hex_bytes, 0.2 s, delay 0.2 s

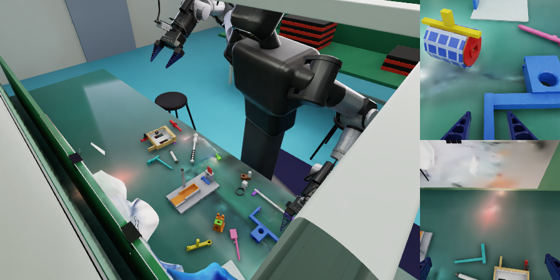R -219 384 955, -56 57 -60, -73 0 68, 103. L 290 830 420, -68 42 -60, -66 0 75, 35. Camera 871, 0 65 76, 100 0 0

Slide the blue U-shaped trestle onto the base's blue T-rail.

8008008008008008000007BF802858800800800AC0
